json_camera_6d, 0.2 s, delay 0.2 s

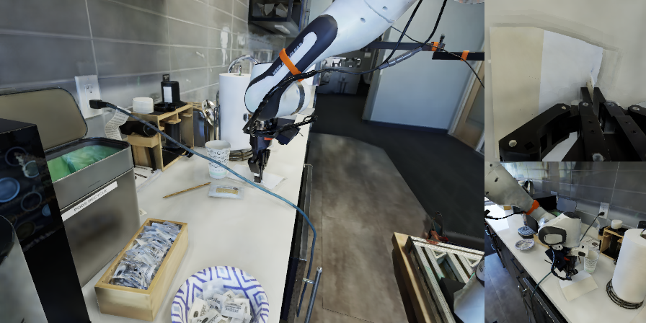R 52 53 819, -4 92 38, -43 33 -84, 9. Camera 403, 6 -91 -40
{"arm": {"position": [0.052, 0.053, 0.819], "rotation": [0.901, 0.195, -0.387, -0.431, 0.329, -0.840], "gripper": 0.009}}

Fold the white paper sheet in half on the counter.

{"arm": {"position": [0.044, 0.046, 0.829], "rotation": [0.887, 0.226, -0.403, -0.459, 0.331, -0.824], "gripper": 0.000}}
